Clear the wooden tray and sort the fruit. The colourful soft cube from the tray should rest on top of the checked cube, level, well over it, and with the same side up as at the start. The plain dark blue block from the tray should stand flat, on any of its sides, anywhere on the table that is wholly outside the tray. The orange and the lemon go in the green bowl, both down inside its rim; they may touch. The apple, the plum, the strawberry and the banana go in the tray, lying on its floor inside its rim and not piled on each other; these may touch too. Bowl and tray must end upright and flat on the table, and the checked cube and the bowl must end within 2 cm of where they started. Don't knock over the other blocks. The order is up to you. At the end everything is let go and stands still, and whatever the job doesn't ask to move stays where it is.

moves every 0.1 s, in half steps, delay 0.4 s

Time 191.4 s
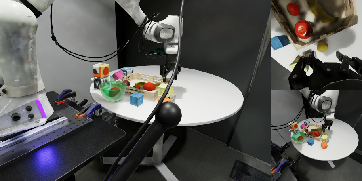C523 R549590490500600500583500556078e454467445

R496498498
R496498498
R496498498
R496498498
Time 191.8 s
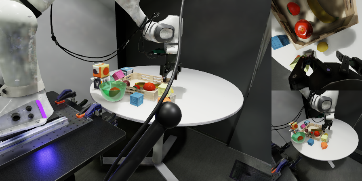C523 R549590490500600500583500556078e454467445

R496498498
R496498498
R496498498
R496498498
R498498498
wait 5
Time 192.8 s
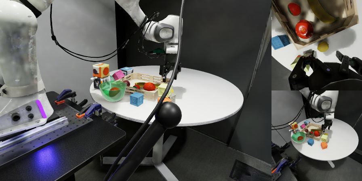C523 R548590489500600500583500556078e454466445

R500526500
R500548498
R502550498
R510560501
R514562503
R516554505
R519550507
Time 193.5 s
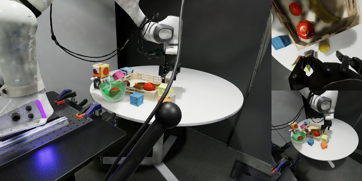C523 R547591489499600499583502556078e454467445

R521544508
R521540510
R523532512
R523532512506500498500
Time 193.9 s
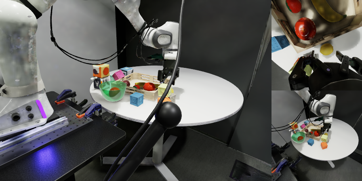C523 R546598488499600498583502556078e455469446

R523532512506502498500
R523534512506502498500
R523536512506502498500
R523532514
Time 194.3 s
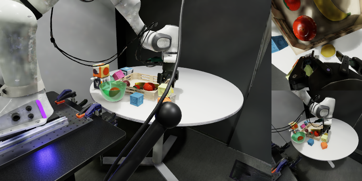C523 R545602487499600497583502556078e455471447

R523528514
R523522514
R523518514
R523516514
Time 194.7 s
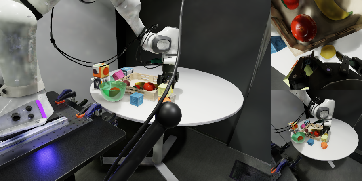C523 R545604487499600498583502556078e456472447

R523516512
R519516511
R515514507
R508508503
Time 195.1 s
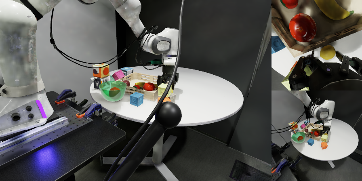C523 R545605487499600498583502556078e456474447

R502502502
R500498502
R498496500
R496496498
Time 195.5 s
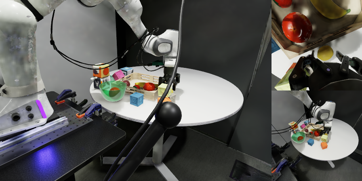C523 R548607489500600500584500555078e458476447

R496496498
R496498496
R496498496
R496498496
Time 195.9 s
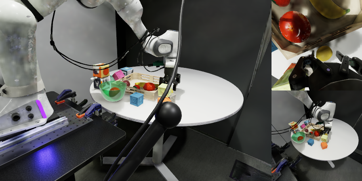C523 R549607489500600500583500555078e458477447

R496498498
R496498498
R496498496
R496498496
R496498498
R496498498
R496496498
R496496498
R496496498
R496496498
R498496500
hold
R498500500500498500460
R498502500500498500460
R498502500500498500460
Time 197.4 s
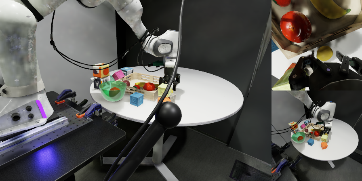C523 R548607489500600500583500555078e458477447

R500502500500500500460
R502500502500500500460
R500502500500500500460
R500502500500500500460
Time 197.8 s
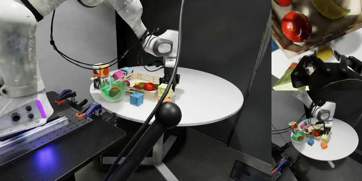C523 R548607489500600500583500556060e458476447

R502502500500500500460
R502474500
R502448500
R486406499
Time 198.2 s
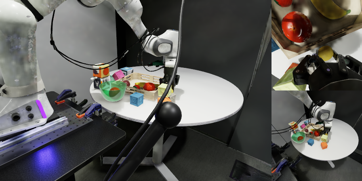C523 R548607489500600500583500556052e458476447

R467374494
R439382490498498502490
R417402486498494502490
R402428481498492504490
R422456476496494502490
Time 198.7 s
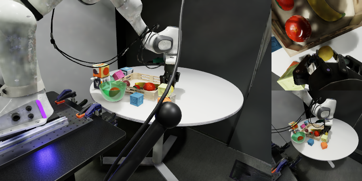C523 R548601490500600502583499556052e456472446

R422472476496494500490
R422480476498494498490
R414484478500492498490
R433486483500494496490
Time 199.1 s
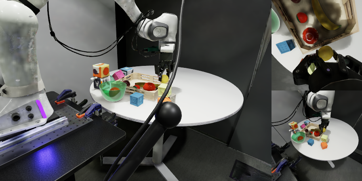C523 R538587491498600504582500557052e449459444

R429482485500494496490
R425480490502494498490
R415480490502494498490
R433480491502496498490
